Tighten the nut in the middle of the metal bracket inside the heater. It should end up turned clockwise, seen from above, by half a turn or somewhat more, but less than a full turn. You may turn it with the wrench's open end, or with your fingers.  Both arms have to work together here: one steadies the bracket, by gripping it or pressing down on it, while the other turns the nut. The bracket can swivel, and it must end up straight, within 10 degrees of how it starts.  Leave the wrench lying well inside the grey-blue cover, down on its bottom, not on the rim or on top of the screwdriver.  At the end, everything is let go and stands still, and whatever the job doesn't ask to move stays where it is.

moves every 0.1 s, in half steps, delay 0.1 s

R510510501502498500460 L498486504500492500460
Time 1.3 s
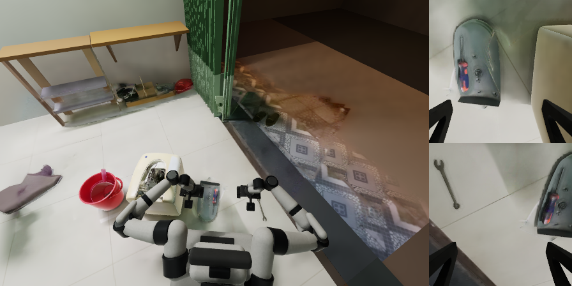C551 R551761351499600505400499504089e607705286 L469763353502600499400502508089e407705297

R524520505504500500460 L500472506500482500460
R536536506504498500465 L499454510500472500460
R544542505504498498485e507492486 L497436516502468502470e496422492
R550550505504496500500e507496484 L491432519502464504486e498414492
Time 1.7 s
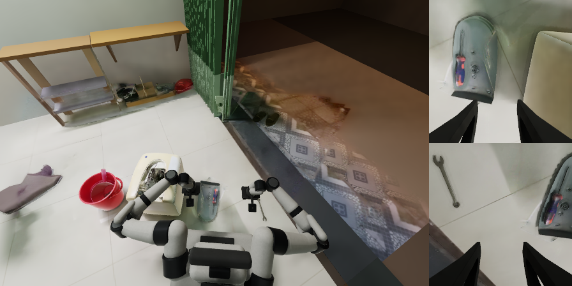C551 R554765352498600508400498501041e608707284 L469758354502600498400501493034e406700296

R560552507506496498500 L491430521502462502500
R542532506 L493454516504478500500
R538540498502500500500 L491468511502480500500
R548546505506496500500 L481464513500470500500e501454486
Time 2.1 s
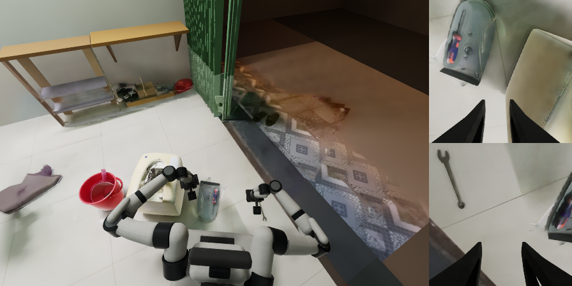C551 R562774353498599511400498498039e609709281 L467747358500600501404500472024e405688294

R540536502 L486472509498478500500e503456490
R538542496500500500500 L473470520502476500500
R548544505504498500500 L463472526502466500500
R538536504 L469486518500476500500
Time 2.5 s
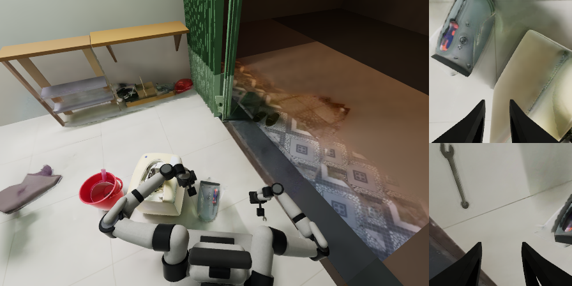C551 R569781354498599515400498495039e609713278 L462742361499600501411500455024e405682292

R532542496500498500500 L463490518500478500500
R538542504506496500500 L451492525498472498500
R536534502 L455490525500474498500
R530542492500498502500 L455492523500476498500e504478492
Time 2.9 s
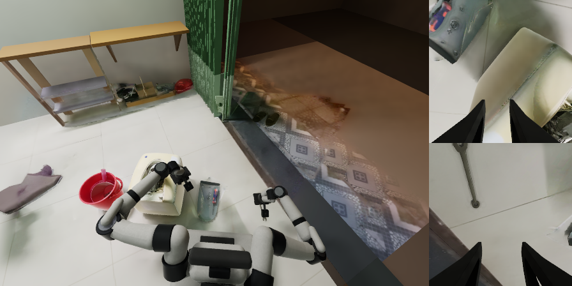C551 R577789354499598518400500493039e608720276 L453741365498600500420498440024e405680290

R538542502504496502500 L451496525500474498500e504480494
R540536504e498510492 L450494529502474500500
R532544494500498500500e500502494 L455492527502474498500
R542540506506496500500 L449496527500470498500
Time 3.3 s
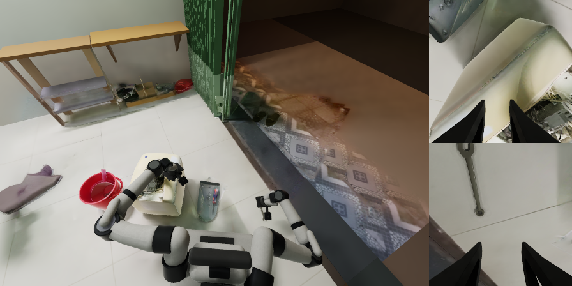C551 R581797353496598519401498490039e607726273 L443740370498600499432498427024e405677289

R547530513506500498500 L449496527502474498500
R534538504504500500500 L451496525500476498500
R532546506e498502502 L447498527500472498500
R532542502504500500500 L451500525500474498500
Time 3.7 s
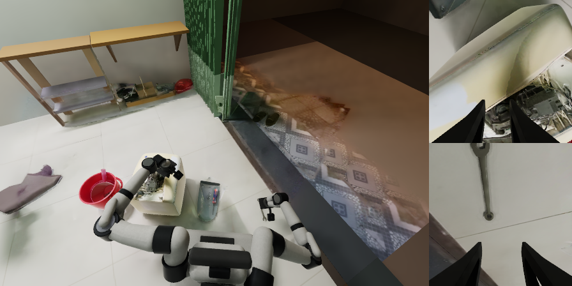C551 R588804355497597522401500488039e606727272 L432738376498600501447500415024e405677289

R528540504 L459504520498476498500
R529544510506498500500 L453502527498472496500e509500516
R526540506 L455500525500476498500e509498514
R518542503 L457498524500476498500
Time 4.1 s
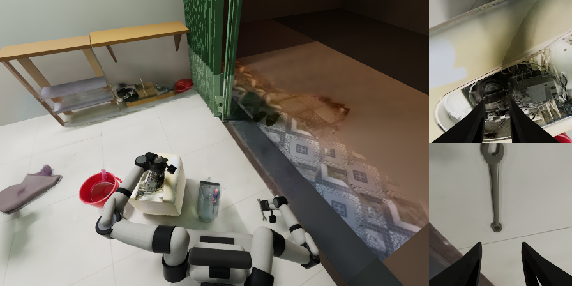C551 R593814355496597524401500486039e605728273 L419740380498600499464499407024e406678291

R517550509e491494525 L458490536502474498500
R516544507504500500500e496486526 L456496529502476498500
R517528513 L461502522500478500500
R519520519506500498500 L467502524500480500500
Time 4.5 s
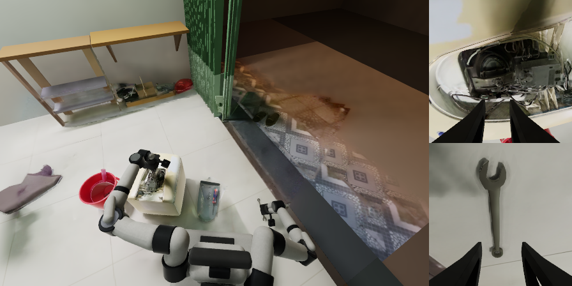C551 R594825353495597523401499486039e603729276 L410738385499600500481500402024e407679293

R513526511 L465500524500480500500
R504526504e493488524 L473502518500484498500e515496519
R504514504e499476526 L491504511500492498500e513490513
R515500515 L494500508500496500500
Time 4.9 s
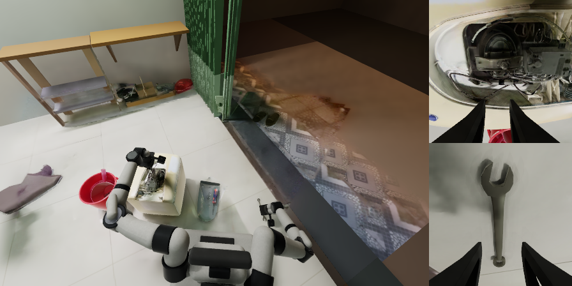C551 R594831353495597523401498485039e601730279 L402740387498600499494499400024e408680297

R521494525506502496500 L501488518504496498500
R513506509 L493492516502494498500
R506510504e497484520 L493500510500494498500
R508508504e497478524 L494500508500494500500
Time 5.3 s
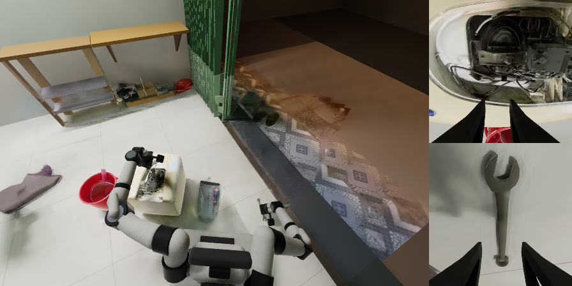C551 R595832355496597524401499486039e601729282 L400739390499600500498500400024e410680298

R515502511 L494500508e513490511
R517492523506502498500 L492500508500494500500e515488513
R509498514 L497494510
R510500505e499486512 L511492513
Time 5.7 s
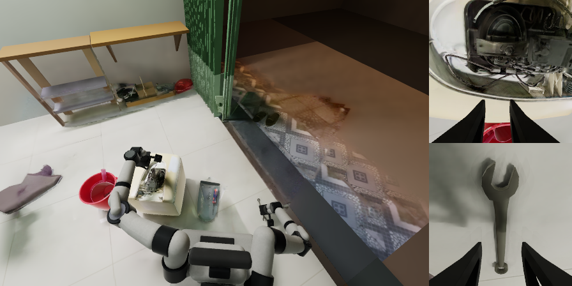C551 R595834355496597524401499486039e600727285 L396740390498600498503498400024e411679300

R510498505e499484512 L511496509
R513492509 L508498506
R511490515 L506496506
R511494509 L506496506
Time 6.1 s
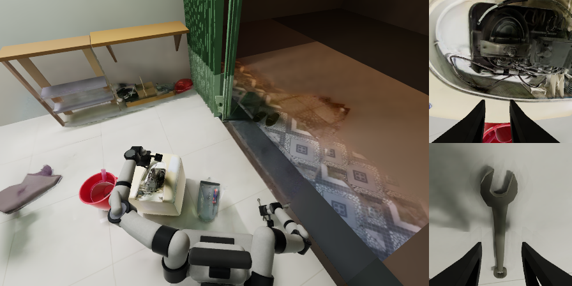C551 R595835354496597523401499485039e600726286 L397740390498600498503499400024e412679301

R510496507 L506498504
R508496506 L504498504
R504496506
R502496504
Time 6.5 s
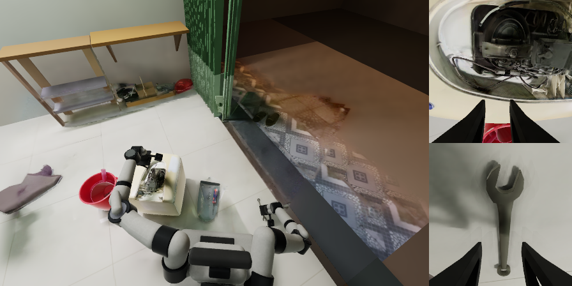C551 R596834355496597524401500486039e599726286 L397739391499600499502499400024e412679301

hold
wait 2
R498506502
R498510502
R498514502
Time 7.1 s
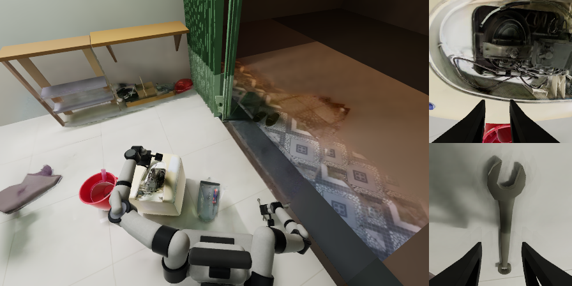C551 R596834355496597525401500486039e599726287 L398739391499600499502499400024e412679301

R496514500e489496519
R496516500e487492523
R496510504
R496504508
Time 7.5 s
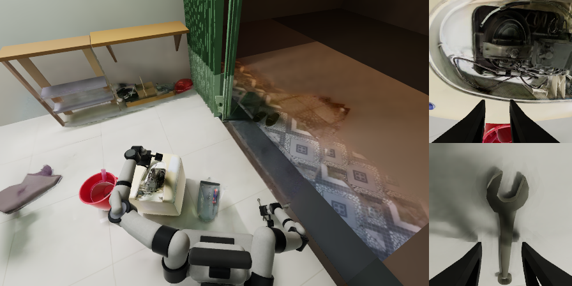C551 R596837355497597524401500486039e597726289 L398739391499600499502499400024e412679301

R496508502
R500512498
R500512498e489492519
R498510496e487488521
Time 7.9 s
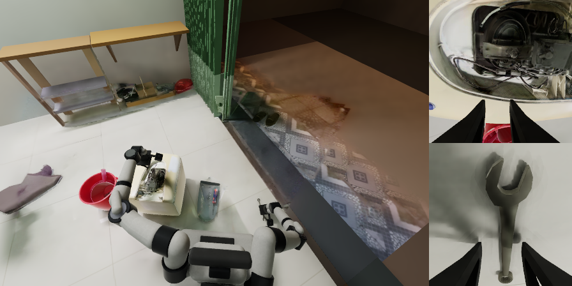C551 R596838356497597525401500486039e596726291 L398739391499600499502499400024e412679301

R498506500
R496508500
R496512496
R500500500
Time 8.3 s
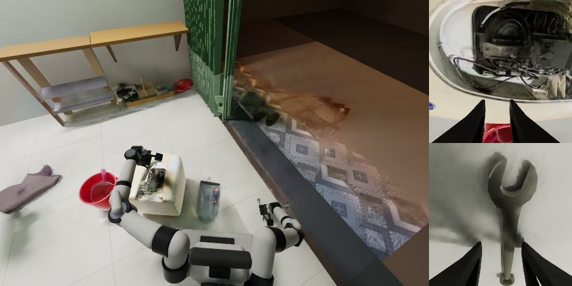C551 R597839357496597525401500486039e594725293 L398739391499600499502499400024e412679301

R500500500
hold
R500504498
R500504496500500500460
R500504496500500500460
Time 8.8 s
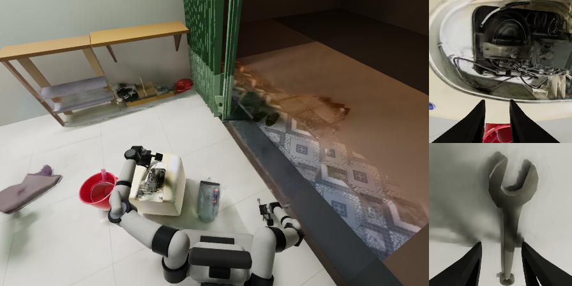C551 R597839357496597525401499486032e594725294 L398739391499600499502499400024e412679301

R498502496500500500475
R500502496500500500491
R500502498500500500491
R498502498500500500491
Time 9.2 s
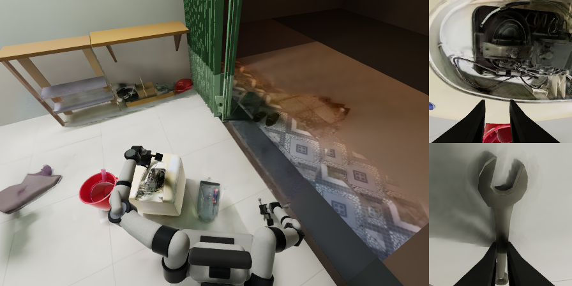C551 R597839357496597525401500486010e595725293 L398739391499600499502499400024e412679301

R500480498
R500456498
R506422500
R514394505
R495388512500502496491
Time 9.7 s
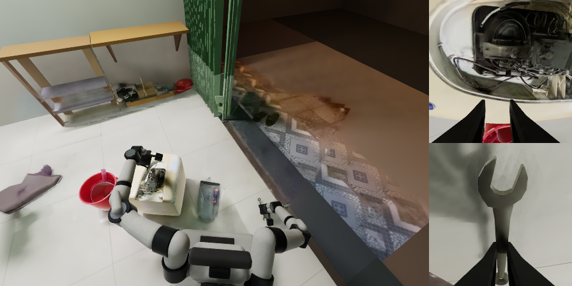C551 R594830356494597525401498486010e599718291 L398739391499600499502499400024e412679301

R471396512500504498491
R444438507
R432472506500502502491
R432492502498504502491
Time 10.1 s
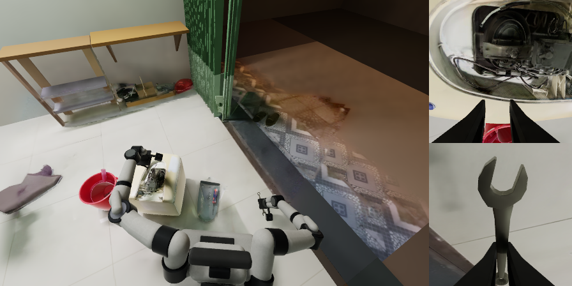C551 R588813359496596527401499489010e604706288 L398739391499600499502499400024e412679301

R424498502
R420498509498502502491
R420500507498502502491
R448498505
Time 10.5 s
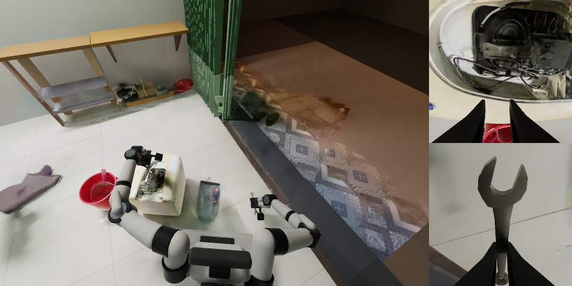C551 R573813360495597526400497492010e602708290 L398739391499600499502499400024e412679301

R450498505498500502491
R438498508500504502491
R422498508
R438496506500500504491
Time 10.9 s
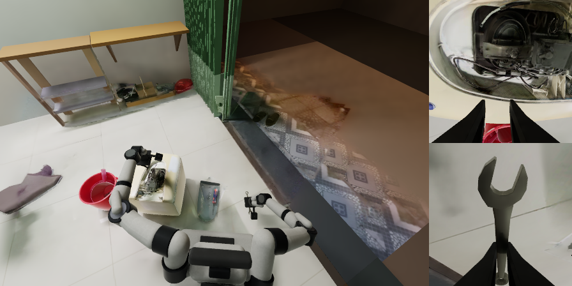C551 R563813361495597525400497494010e600710292 L398739391499600499502499400024e412679301

R446498505500502504491
R444500507
R424500508500502504491
R436498506
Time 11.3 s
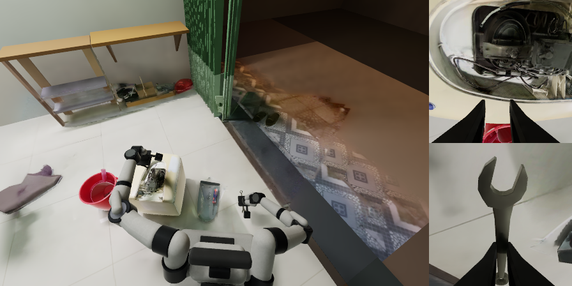C551 R552813362494596526400495496010e598713295 L398739391499600499502499400024e412679301

R444498505500502504491
R440500507
R422500506498504502491
R442500503
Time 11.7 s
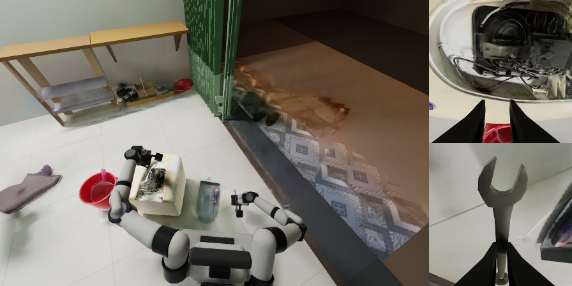C551 R540813364493596526400493498010e594717298 L398739391499600499502499400024e412679301

R450500505500502502491
R444502507500504502491
R424502508
R444498505
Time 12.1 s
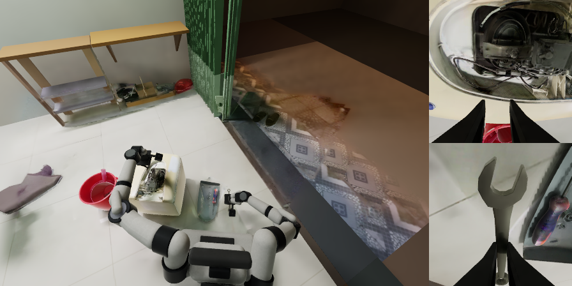C551 R528813365492596526400491499010e589721301 L398739391499600499502499400024e412679301

R452500507500504502491
R446502507500506500491
R422502506500504502491
R442496505
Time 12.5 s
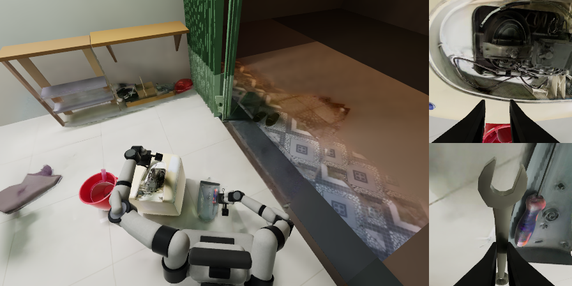C551 R517813366491596526400491502010e584725303 L398739391499600499502499400024e412679301

R448498507500502504491
R448504507498506500491e464528508
R428504508498506502491
R442496503
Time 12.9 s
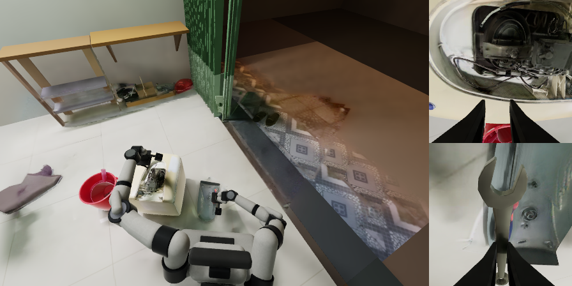C551 R506814367491596525401489504010e577730306 L398739391499600499502499400024e412679301

R448500509
R457510513502504500491
R447508511
R446502503500502502491
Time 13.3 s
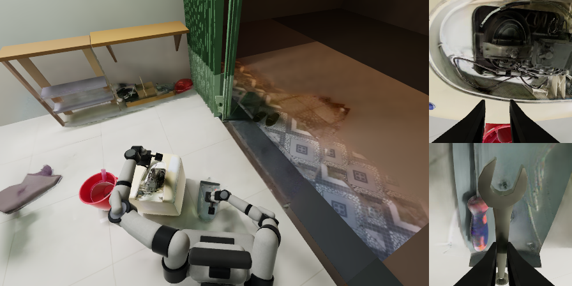C551 R495815368489596526401487506010e569734308 L398739391499600499502499400024e412679301

R470500506
R490512507
R496520506
R498522504
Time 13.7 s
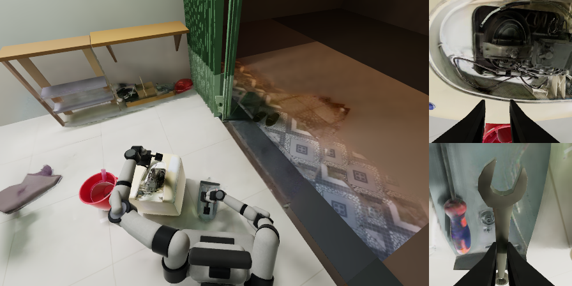C551 R490816369489596526401487507010e564736308 L398739391499600499502499400024e412679301

R490514503
R490510505
R492512504
R492512504
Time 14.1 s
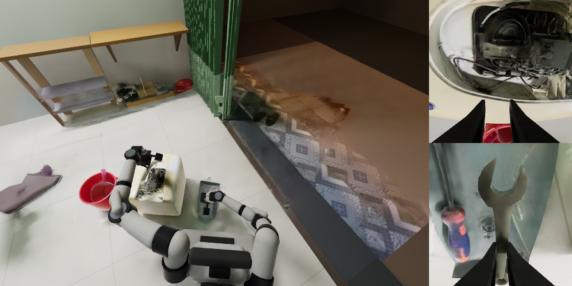C551 R489820369490596526401487507010e562737308 L398739391499600499502499400024e412679301

R492510504
R494506504
R496502504
R498498504
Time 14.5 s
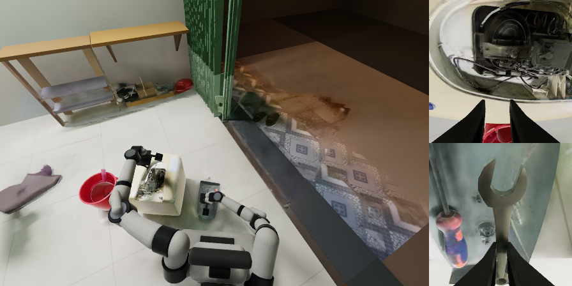C551 R488822369489596525401487507010e560738308 L398739391499600499502499400024e412679301

R498496506
R498498506
R498498504
hold
hold
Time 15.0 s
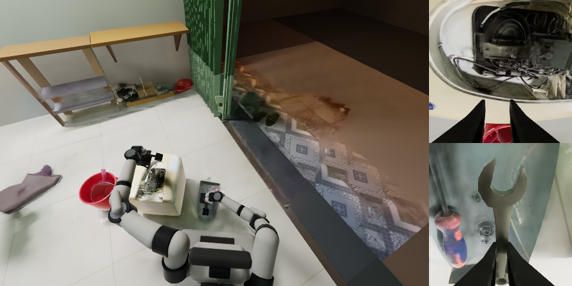C551 R488822369489596526401487507010e560738308 L398739391499600499502499400024e412679301

hold
R502522502500502502491
R502540504
R504544498
R496534494
R494524498
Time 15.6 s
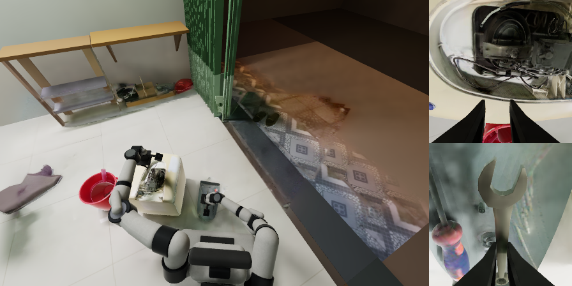C551 R489829370489596526401487508010e557739308 L398739391499600499502499400024e412679301

R496520500
R498518500
R498512498
R496510496
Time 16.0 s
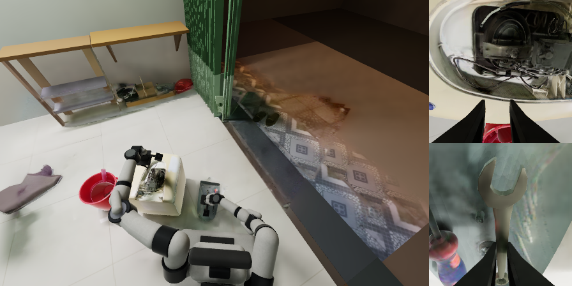C551 R488832370489596526401486508010e554740308 L398739391499600499502499400024e412679301

R498512498
R500516498
R498516498
R496510498
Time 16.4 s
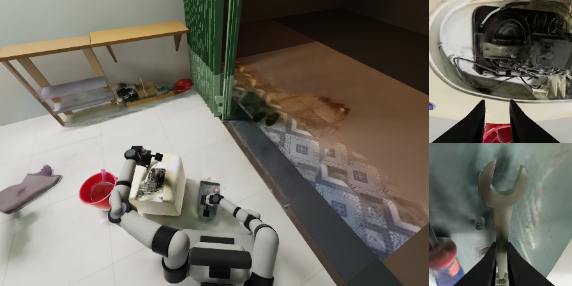C551 R489835370489596526401486508010e553741308 L398739391499600499502499400024e412679301

R496504496
hold
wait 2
R500500498500500500514
R500500498500500500511
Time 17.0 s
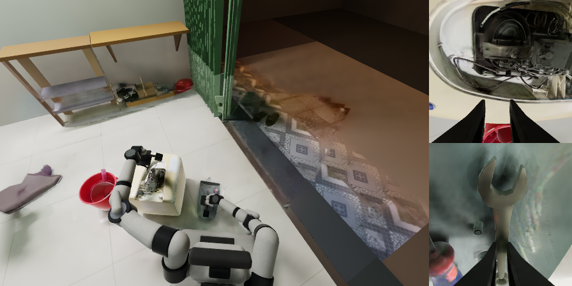C551 R488835370489596526401486508010e552741308 L398739391499600499502499400024e412679301

R502502498500500500509
hold
hold
hold
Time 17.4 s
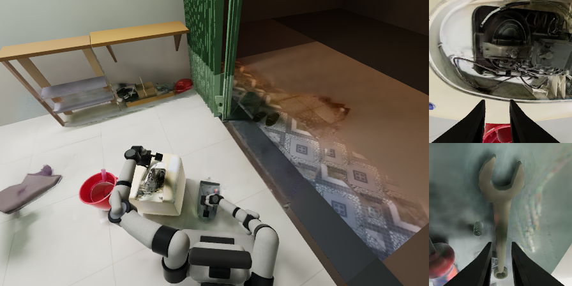C551 R488836370489596526401486508019e552741308 L398739391499600499502499400024e412679301

R498478500500502502500
R498454500500504504500
R502438500498506506500
R508430504498508506500
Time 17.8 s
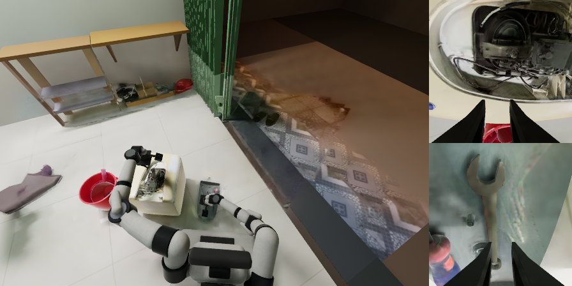C551 R486830369485595526402482510019e556741307 L398739391499600499502499400024e412679301

R510434505498508504500
R500434504496512508500 Le508488502
R494432504495518514500 Le508486502
R492436506497518514500 L502496502
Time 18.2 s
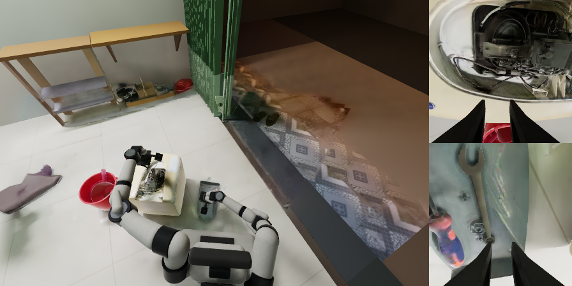C551 R485816369480595525405475517019e563739307 L397739391499600499503499400024e412679301

R488440505495520516500 L504498502
R482438501493522520500
R488460501495516514500
R488462499495516514500 L498500500500492500500
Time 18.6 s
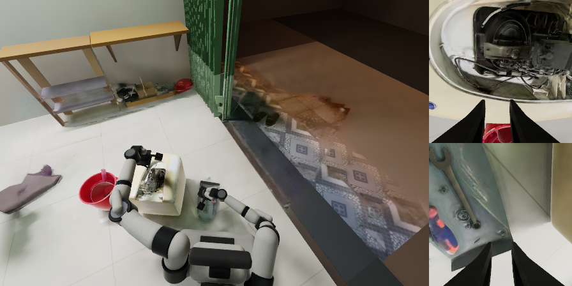C551 R481802371471592526412463530019e567739305 L398739391499600500502500400024e413678301

R484452497491522521500 L498502500500486500500
R486460499495514514500 L500502500500490500500e510486503
R486460499495516514500 L504504500500484500500e512484505
R480448499491522521500 L502500504500474500500
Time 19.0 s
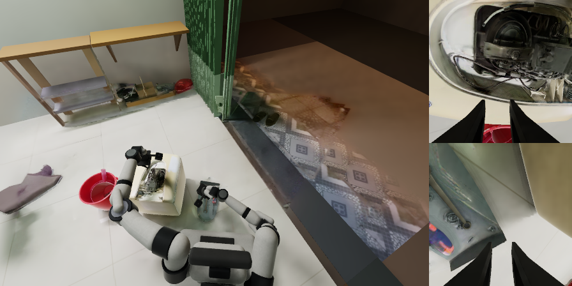C551 R478794371463589527421455542019e569741303 L398740391499600499510499400024e414677301

R482456499495514516500 L502496506502482500500
R484460501495514514500 L504498504502480500500
R476448499493522520500 L500506500500468500500
R480456497495514516500 L504506502498478500500
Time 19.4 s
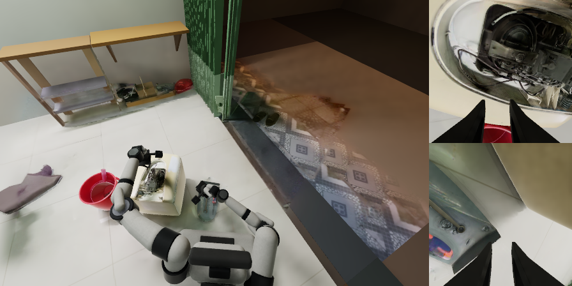C551 R475785372457585529434448554019e568744300 L397739391500600500527500404024e415675302

R476454497495514516500 L508502504500478500500
R478446501491522521500 L504502504500470500500
R482458499493514516500 L500502500498478502500
R476452497495512518500 L506504504498478500500
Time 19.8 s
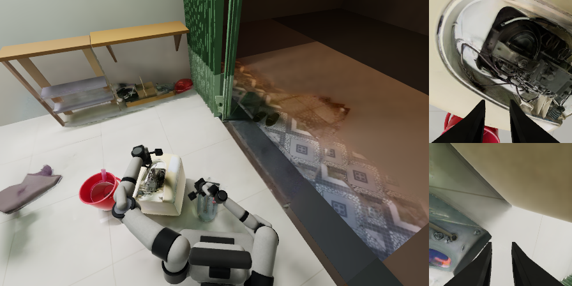C551 R470774373450580533449442563019e566747298 L398740392500600500544500410024e416676304

R476444499493520520500 L500506500500468500500
R482458497495514514500 L498506498500478500500
R476452499497514516500 L500504500500478502500e519494515
R474446501493522522500 L500504502498468502500e525494521
